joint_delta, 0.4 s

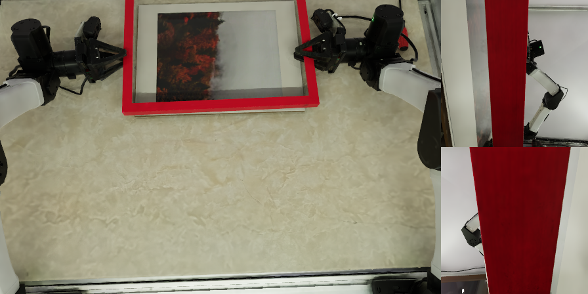R joints 4 157 109 29 -85 71, 543 -191 55, 1 100 -3, -1 -3 -100, 20. L joints -1 150 100 25 79 -65, 543 224 62, 15 -99 -8, 2 -8 100, 28. Camera 141 9 758, 25 -1 -97, -4 -100 0

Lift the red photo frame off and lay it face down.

R500485496500502510489 L498507515471505519516
